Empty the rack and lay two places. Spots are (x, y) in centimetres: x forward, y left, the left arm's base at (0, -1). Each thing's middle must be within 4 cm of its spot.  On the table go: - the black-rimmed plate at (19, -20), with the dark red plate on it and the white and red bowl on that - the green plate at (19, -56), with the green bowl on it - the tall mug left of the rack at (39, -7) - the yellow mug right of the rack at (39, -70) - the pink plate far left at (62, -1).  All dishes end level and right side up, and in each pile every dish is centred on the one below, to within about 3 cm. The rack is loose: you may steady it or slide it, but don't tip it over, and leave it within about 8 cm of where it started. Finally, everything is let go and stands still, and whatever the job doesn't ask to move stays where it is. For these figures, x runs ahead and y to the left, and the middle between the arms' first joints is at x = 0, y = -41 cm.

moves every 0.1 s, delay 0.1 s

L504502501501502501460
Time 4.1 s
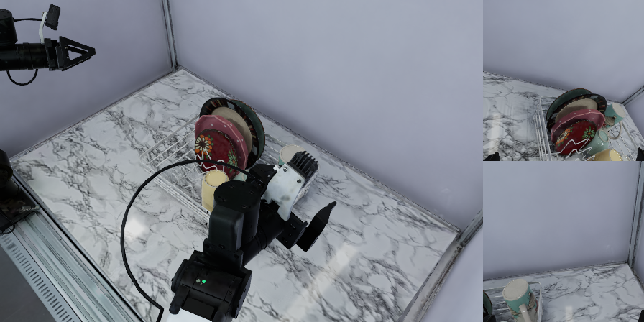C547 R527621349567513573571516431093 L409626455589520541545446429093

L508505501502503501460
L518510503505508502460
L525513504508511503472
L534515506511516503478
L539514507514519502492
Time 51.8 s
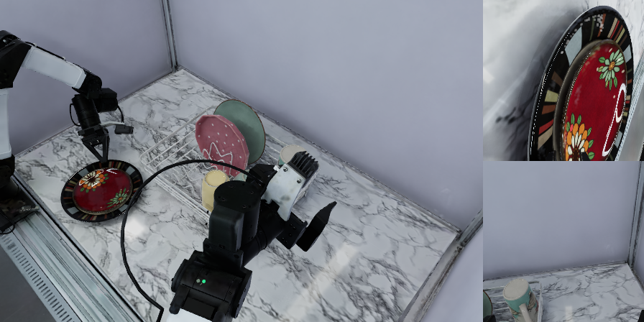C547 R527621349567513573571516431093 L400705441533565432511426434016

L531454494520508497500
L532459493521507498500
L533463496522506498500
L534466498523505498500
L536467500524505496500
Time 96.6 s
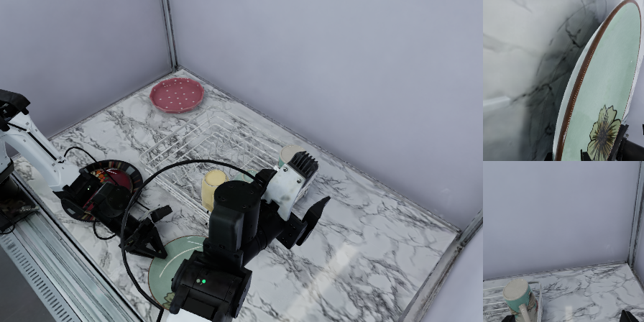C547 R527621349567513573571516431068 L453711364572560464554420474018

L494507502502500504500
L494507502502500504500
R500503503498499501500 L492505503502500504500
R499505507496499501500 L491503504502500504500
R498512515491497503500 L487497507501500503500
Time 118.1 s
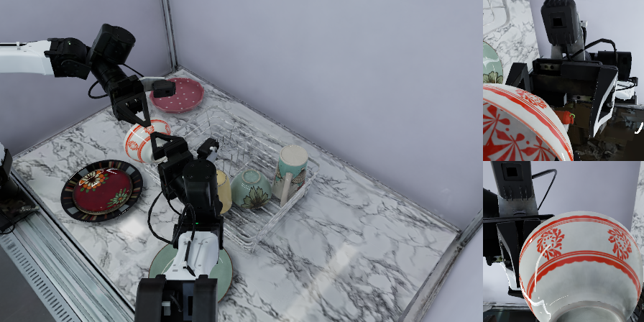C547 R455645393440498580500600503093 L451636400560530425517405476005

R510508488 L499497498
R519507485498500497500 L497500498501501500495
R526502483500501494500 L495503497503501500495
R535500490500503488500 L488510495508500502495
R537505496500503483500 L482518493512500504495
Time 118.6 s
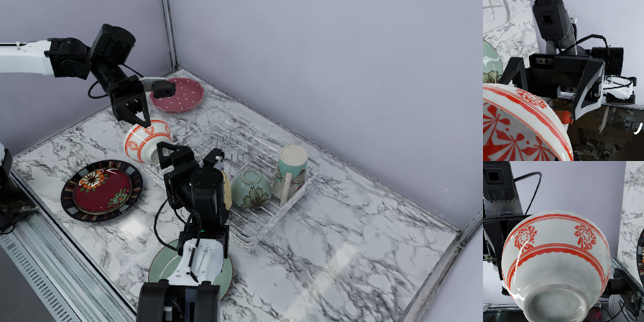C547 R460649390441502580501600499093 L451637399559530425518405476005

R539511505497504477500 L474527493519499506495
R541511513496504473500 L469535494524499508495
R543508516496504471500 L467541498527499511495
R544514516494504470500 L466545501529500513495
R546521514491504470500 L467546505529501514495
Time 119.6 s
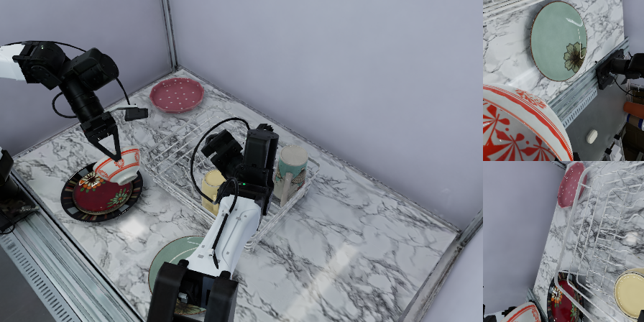C547 R490653400463539584556582487093 L431657394544574449534434434005

R551519503485503470500 L467539517529506516495
R551519502484503470500 L468539518529507517495
R549519501484502470500 L468541519530508518495
R549519501483502471500 L468542520530508519495
R549521501482501471500 L468546521530509520495
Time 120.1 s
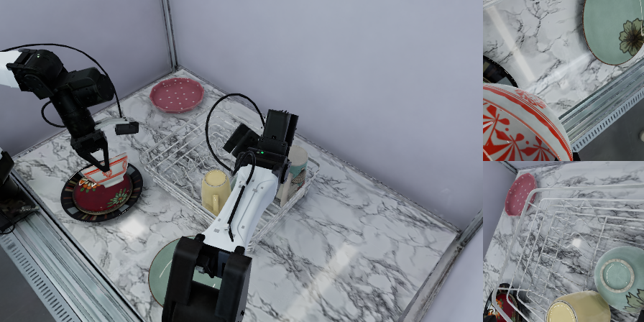C547 R507658406482560578579556475093 L421666396530590470536460416005

R549522501481501472500 L469549523531508521495
R549524500481501472500 L470551524531509521495
R548525499480502472500 L471550525532509521495
R544525498481502475500 L472548526532508520495
R541522498482502477500 L472547527532508520495
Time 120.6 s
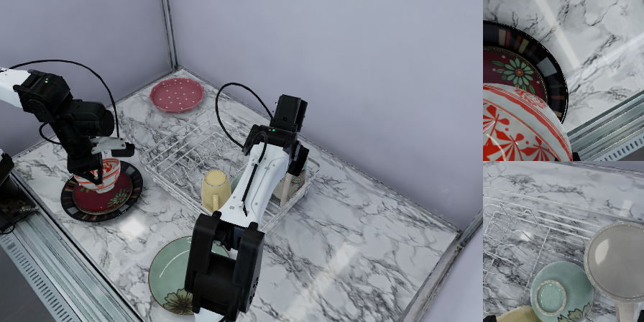C547 R521666411503575566591525468093 L413680398513599494531490405005

R532517495485501482500 L475545526529507518495
R524511493488501486500 L479541525526505516495
R517505491491500490500 L485531523521503512495
R512499491494500493500 L490526520517502508495
R510497492496500495500 L492523519514501506495
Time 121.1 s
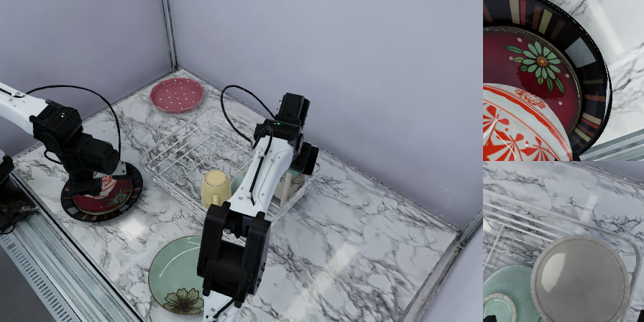C547 R529672412516581556594505465093 L407693400499599513523513404005

R507497493497501497500 L492522517513501506495
R507497493497501497500 L492520517513501507495
R506497493498501498500 L492518516512501507495
R506497494 L491517516511500507495
R504497496 L490517516511500507495
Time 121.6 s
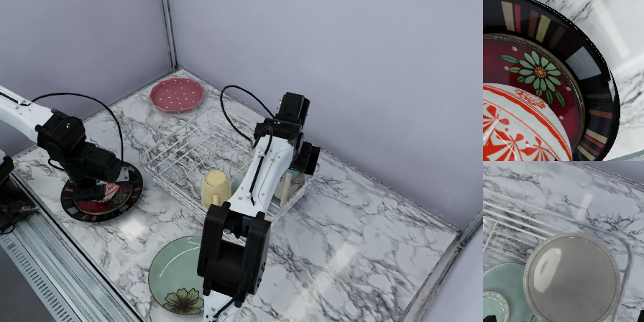C547 R530672411519582554594501465093 L408699401500599516522516404005

R504497497 L490516516511500507495
R503496498 L490515516511500507495
R503497499 L489514516511500507495
R502498500 L489512516511500507495
R500498500 L488511516511500508495
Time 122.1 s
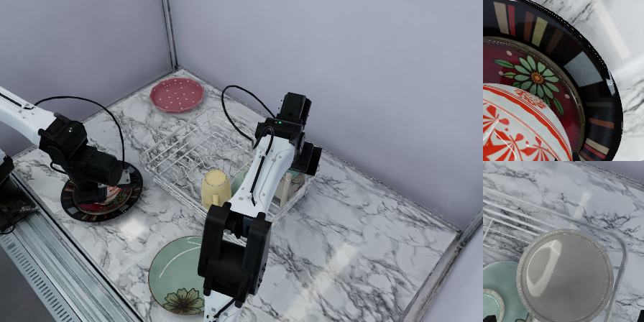C547 R531672411520582553594500465093 L408701401500599517523516404005

R499498501 L488511516510500508495
R499498501 L488511516510500508495
R499498501 L488511515510500508495
R499498501 L488511515510500508495
R499498501 L488510514509500507495
R499498501 L489507510506500507495
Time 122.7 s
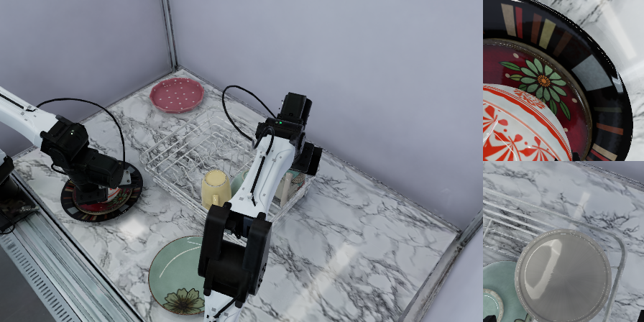C547 R531672410520582553594500465093 L408702403499598522522521405006

R499498501 L490504506503500505495
L492503502501500504495
R499498501 L492502501500500504495
L492502501500500504495
L493502501500499504495
L493502500500500504495
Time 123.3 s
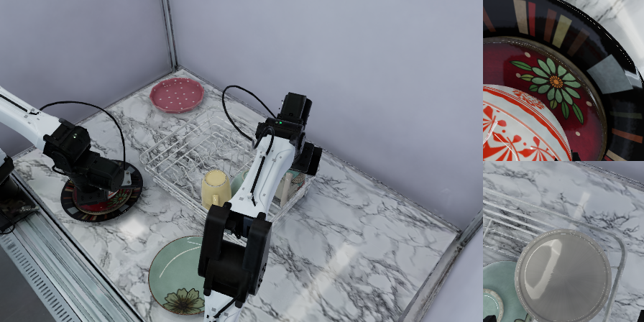C547 R531672410520582553594500465093 L407703405498597526521526406006

L494502499499500503495
L495502499
L496501499
L496501498
L496501498
L497501498
L497501498
L497501498
L497501498
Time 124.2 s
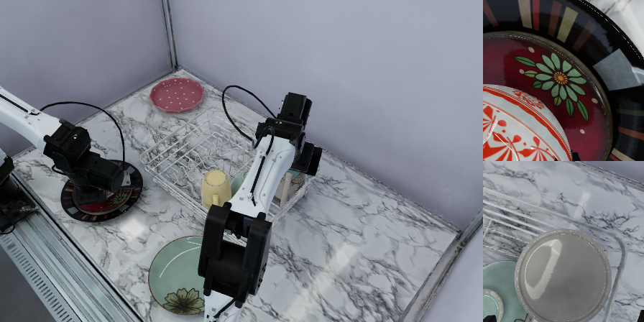C547 R531672411520582553594500465093 L406703405496596527521528406005

L498501498
L498501498
L498501498
L498501498
L498501498
L498501498
L498501498499500501537
L498501498499500501537
L501500499499500500529
L512493499500500494500
L515491500501500493500
L515491500501501493500
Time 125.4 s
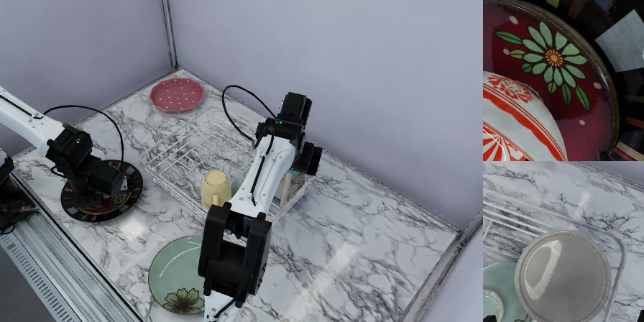C547 R531672411520582553594500465093 L402706405488596525519527406041

L515492500501500493500
R500501502 L514488499501500493500
R500502504 L511485498501500494500
R502509510 L508477496501500495500
R503517513 L505471495501500497500
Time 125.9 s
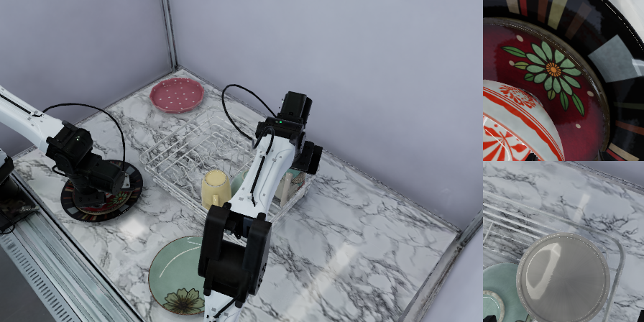C547 R532671411520581554594500465093 L405704404492596525520526406041

R503523512 L501473496
R504535512496500501500 L497478497
R504540511494500502500 L493485500
R504538511495500501500 L493488501
R503533510496500501500 L496488500
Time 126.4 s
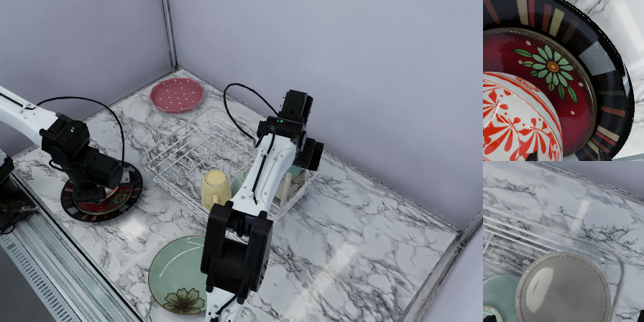C547 R533672415521580556594500465093 L407697402494597525521526406041

R502530507496500501500 L497489500
R502529507496500501500 L497491500
R502531507496500501500 L497493500
R503532508496500501500 L497493501
R502531507495500501500 L498493500
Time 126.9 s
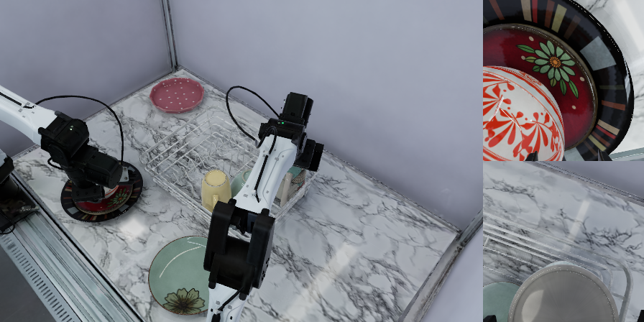C547 R534675417521580557594500465093 L406696402493597525521526406041

R502528505495500501500 L498494500
R501525503495500501500 L499496500
R500524500495500501500
R500524500495500501500
R500524500495500502500
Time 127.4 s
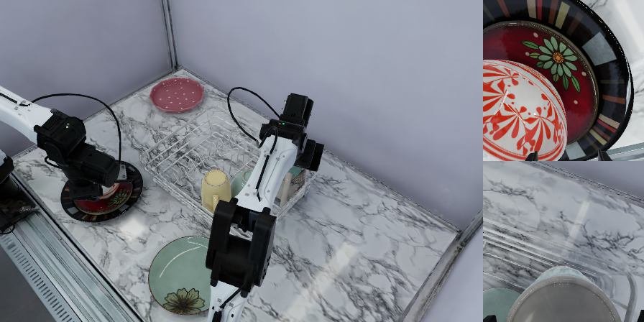C547 R535676419521580557594500465093 L406694402494596526521527406041

R500523500495501501500
R499517499496501501500
R499507498
R499499498
R499498498
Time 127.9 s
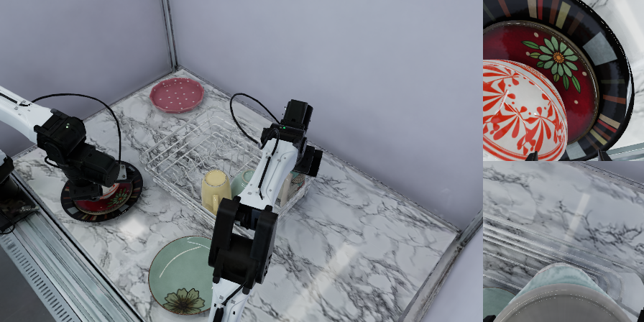C547 R535683419520582553594500465093 L406694402494596526521527406041

R498497498
R498498499
R498498499
R498498499
R499497499
R500497499
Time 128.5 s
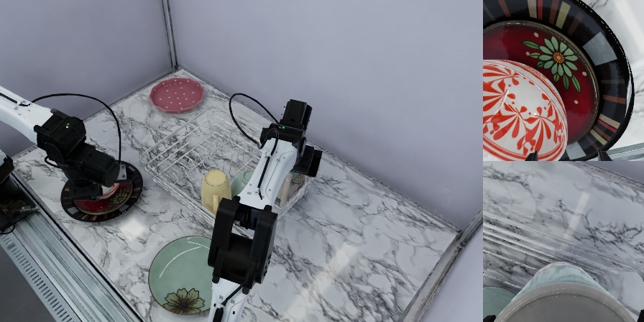C547 R535683419521582553594499465093 L406694402494596526521527406041

R500497499
R500497500
R501497500
R500497500501500500460
R500497500501500500460
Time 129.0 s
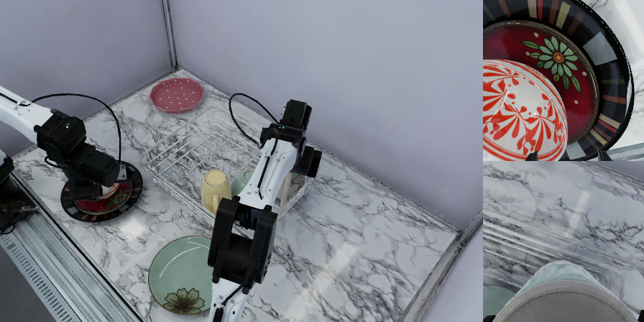C547 R534683419520583552593500464093 L406694402494596526521527406041

R500497500501500500460
R500497500501499500460
R500497500501499500460
R500494500 L502499500498499498500
R500490499502499500490 L504497500497499497500
R499482498503499499490 L508494499494498493500
R498474497504499499490 L511490498490497489500
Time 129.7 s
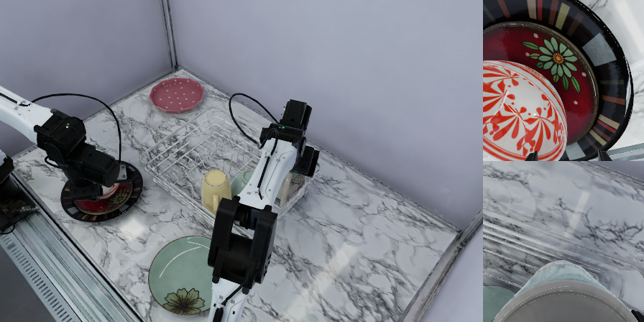C547 R534683419520583552593500464080 L406694402495596526521526406041

R498462495506499498490 L516484498486495484500
R497450495508499497490 L517481498482494481500
R497439497511500497490 L517483497481494481500
R498433497513500497490 L518486495480495481500
R496430499516500500490 L520487494479495481500
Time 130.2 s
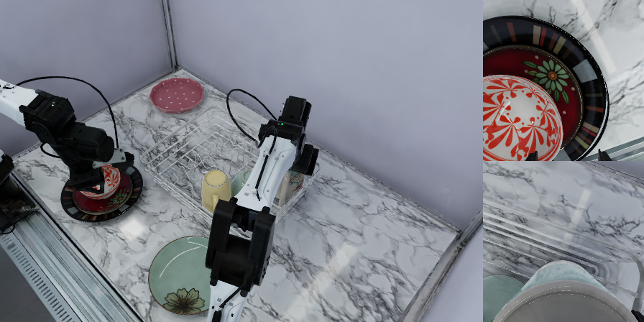C547 R533678416519583552593501464080 L411687403512599512532508405041

R493429500518500502490 L521488493478495480500
R488431501522500508490 L522486493478496480500
R483434501524500513490 L523485492477496479500
R478441501525499518490 L524484491477496478500
R476446504526499520490 L524484491476495478500
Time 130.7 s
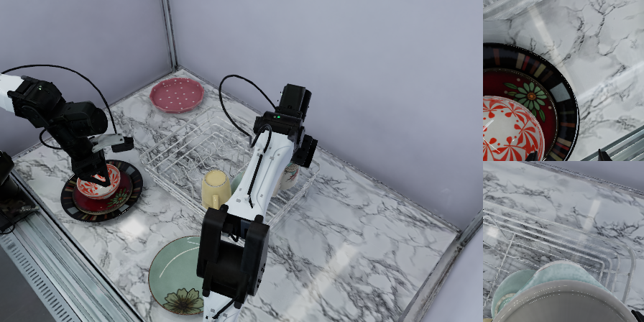C547 R528664412514578560592512464080 L416683403533594493538480410041

R476451506527499522490 L525483491476495478500
R477453506528498523490 L526480492476495477500
R476452506528498524490 L527479492476495477500
R474449507529497524490 L527478493475496477500
R472449507529497524490 L527476493475496476500
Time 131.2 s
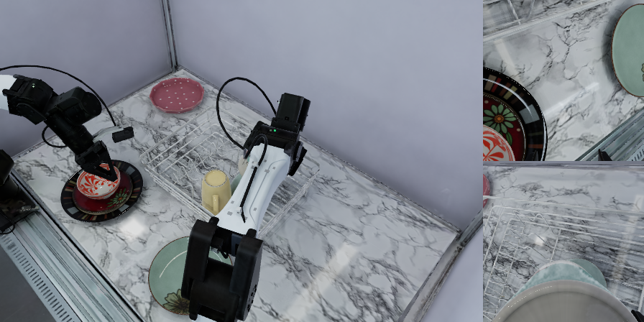C547 R518660408496570572584542464080 L422680403552582477539452421041

R470450506528496525490 L527475494475496476500
R468452504527495525490 L526473493475496475500
R467453503527494526490 L527470494475496475500
R465455501526493526490 L527468495475496474500
R463456500525493526490 L527465497476496474500
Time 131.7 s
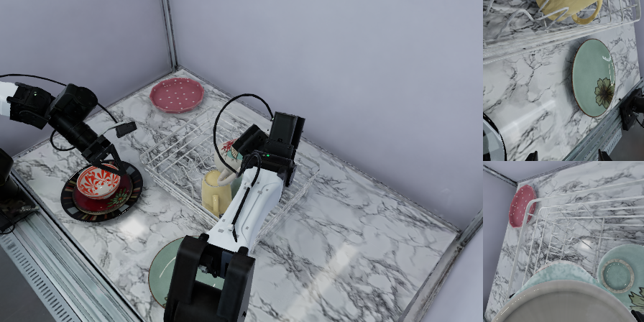C547 R507657405479554581565570470080 L428677403570562464534427441041

R462456498524492526490 L527464498476496474500
R461456497524491526490 L527462499476496474500
R458456495523489527490 L527463500476497475500
R457456493523489526490 L526466501476497477500
R467456496521490519490 L519472501482499481500
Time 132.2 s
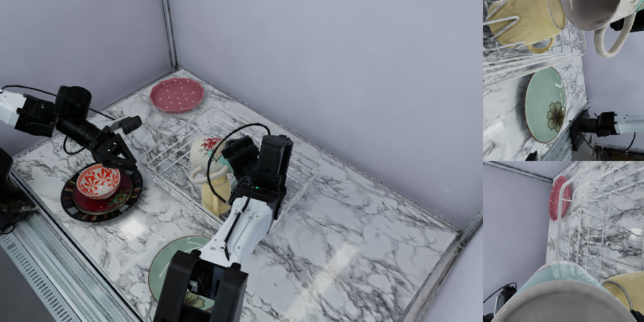C547 R496658401465536586537590477080 L437670403584535459521409466041

R470456495520490517490 L516470501483499482500
R474455495520491515490 L514470502485499483500
R475459493519491514490 L513474502486498484500
R478462494517492510490 L508481502489499487500
R480462495516492508490 L506483502491499488500
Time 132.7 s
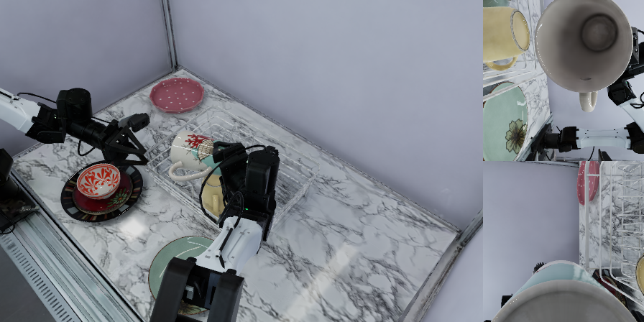C547 R488657398456521587515598484080 L444664404590515459510402485041

R483463494516493506490 L505483502492499489500
R484465493515493506490 L506484502493499490500
R483468493515493505490 L505487502493499491500
R485468494514493504490 L504488502494499491500
R485469494514494504490 L505487502495499491500
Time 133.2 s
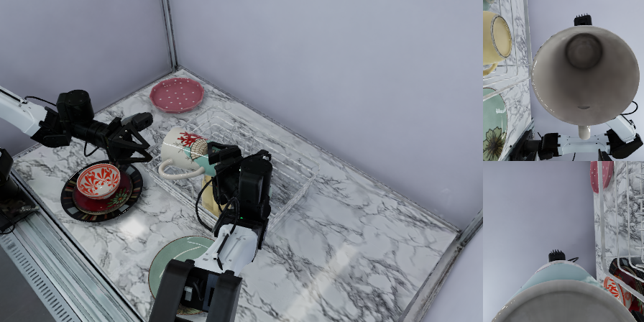C547 R484655397452513587504599487080 L446661405591505460504400495041

R486469493514494504490 L505487502495499491500
R488470494514495503490 L503488501496500492500
R490470496514495501490 L502488501498500492500
R492469497514495499490 L500488500500501493500
R494470497513496498490 L499489500500501493500
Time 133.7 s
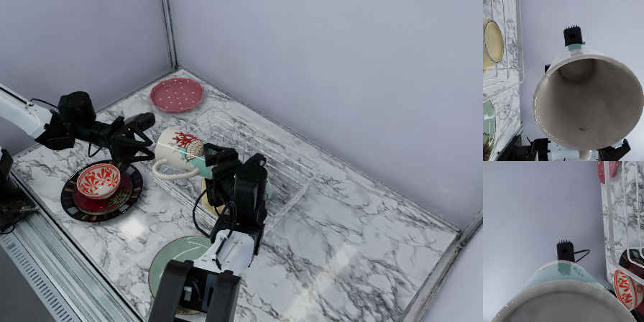C547 R481655395450509586497599489080 L448660406592501462501400501041

R494472497513496497490 L499491499501501494500
R494473498512496497490 L499491499501501494500
R495474498512496497490 L499493499501501495500
R496478499510497497490 L499495499501501496500
R498482500508499498490 L499498499
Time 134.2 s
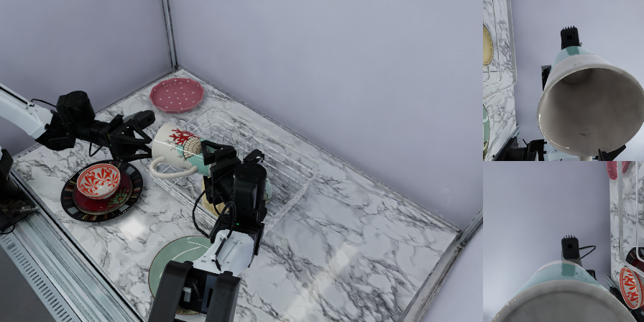C547 R480651395448504585498600494080 L448658406592497462497400501041

R500487501506500498490
R501491502504501499490 L499502499
R502495502 L499503499
R502497502 L499504499
R502499502 L499504499
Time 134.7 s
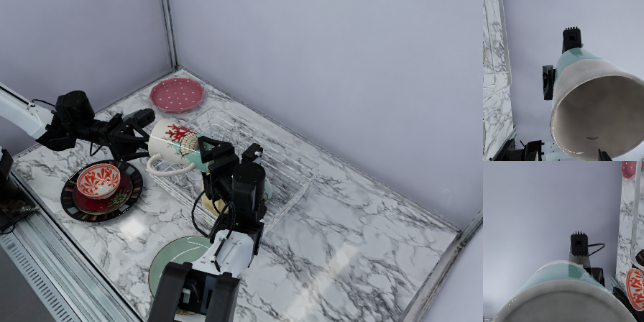C547 R479648394446500584500600500080 L448656406592494461494400501041

R502499502 L499503499
R502499502 L499503500
R501500502 L500502500
R501502501
R501503501
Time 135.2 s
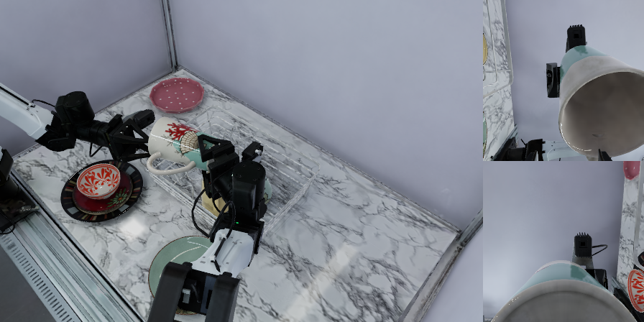C547 R479647395446499584500600501080 L448657405592495461495400501041

R501503501
R501503501
R501503501
R501503501 L502501501
R501503500 L504502501500500502500
R500503500 L508503501
R500503500 L511502501501500503500
R500502500 L518499499
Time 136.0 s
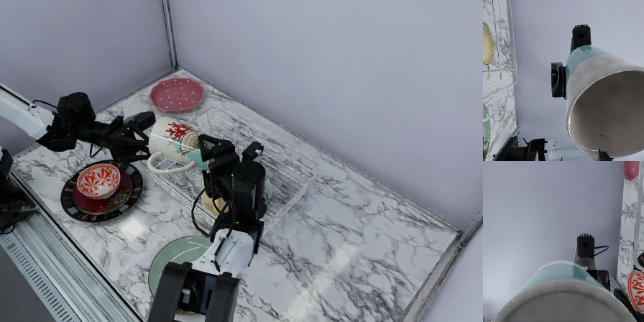C547 R479647395447499585500600501080 L449659405592498461498400501041

L522493497
L519490496
L517490496
L515489494
L516487493502500497500
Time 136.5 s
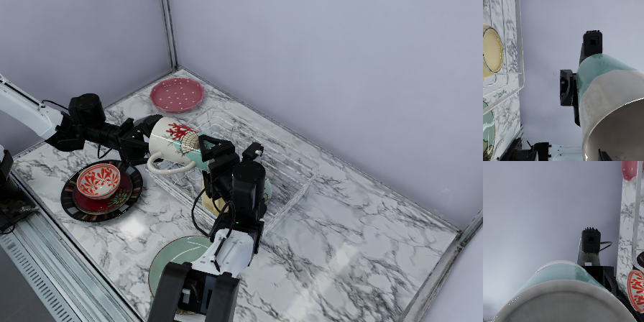C547 R479647395447500585500600500080 L454661405592501460501400501041

L516488495502499497500
L515489496502499498500
L514489496502498498500
L514490496502498497500
L514490496501498497500
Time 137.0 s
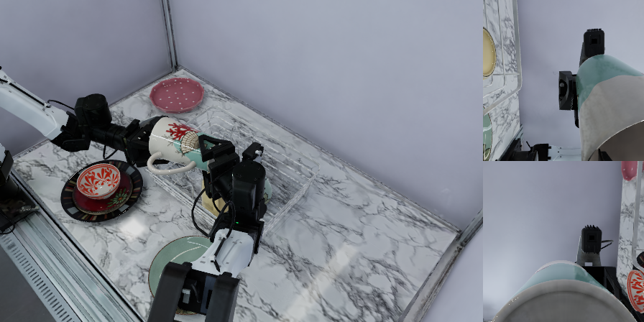C547 R479647395447500585500600500080 L457661403591501459501400501041

L511490498501498497500
L509488499501498497500
L507486500501498496500
L506485500501498496500
L506486499501499496500
L506486499501499496500
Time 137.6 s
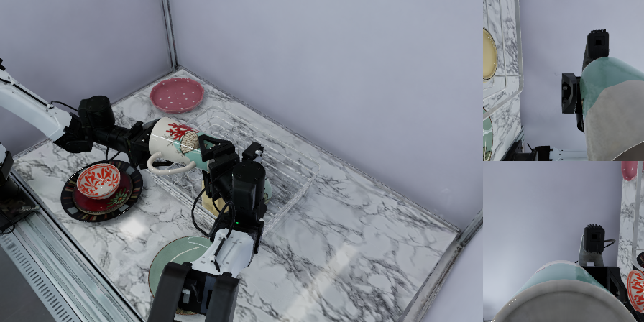C547 R479647395447500585500600500080 L459662403591502460502400501041

L505488499501499497500
L503493500
L501498500
hold
hold
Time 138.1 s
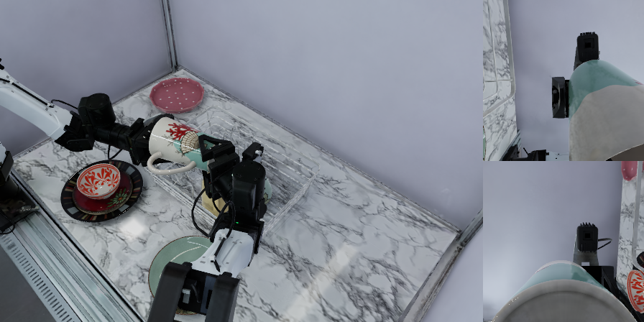C547 R479647395447500585500600500080 L461659403592499461499400500041

hold
L499498500500500499460
L499498500500500499460
L499498500500500499477
L499501500499500501494
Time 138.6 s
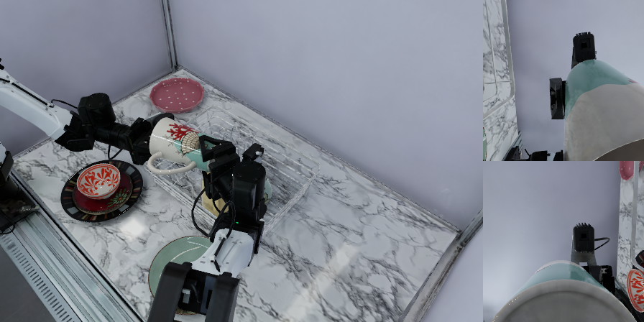C547 R479648395447501585498600498080 L461658403592499461498400498007

L499501500498500501494
L499501500498500501494
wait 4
R500499500502500499514
R500499500502500499514
R500498500502500499513
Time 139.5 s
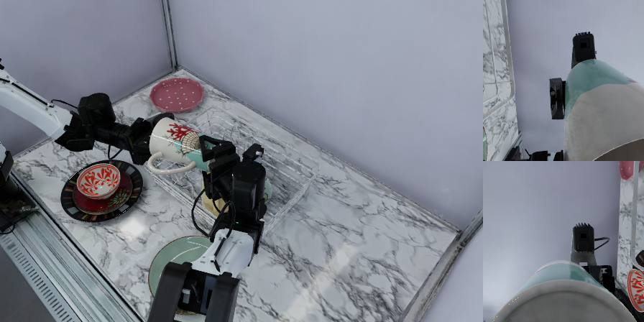C547 R479647395447500585499600499086 L461658403592499461499400499007

R500503500
R500503500
R500503500
R501503499
R502503499
R507504495
R511504490
R519504483
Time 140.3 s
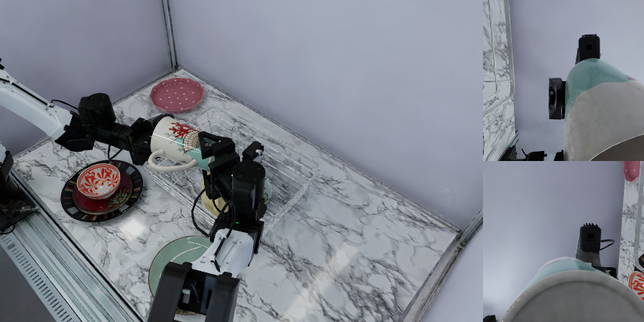C547 R479647395447499585500600501093 L461658403592499461500400501006

R526505476
R524506473498503500500 L499499505501499500494
R517509474498505501500 L497498507501499502494
R494515478497508501500 L491497516501496506494
R478520484496510502500 L486494525501494510494
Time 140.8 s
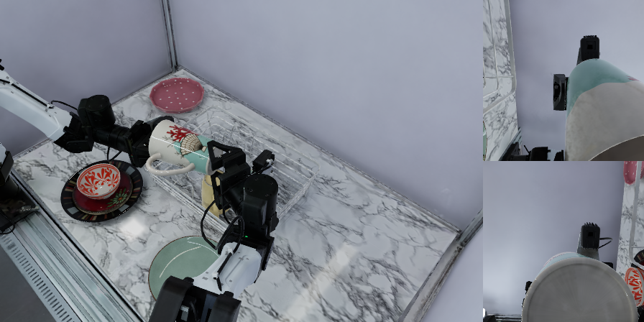C547 R484646387448497585501600504094 L460659401591500459500400499006

R482518492496510502500 L488494527500492509494
R475521497496511503500 L487489532500491509494
R477530502493514504500 L486483531501491508494
R474543503489516505500 L482475533502492507494
R474544504487515505500 L478463538503490505494
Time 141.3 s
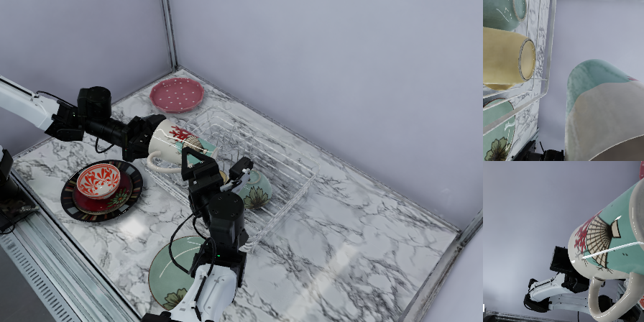C547 R471644382453490588502599512094 L454666410592521467523403500006

R481541505488517504500 L478458541504490505494
R489539505488516503500 L482458537504491504494
R495539505488515502500 L483456537504492504494
R500539505488513501500 L483456538504492505494
R503538505488511501500 L482457536504492504494
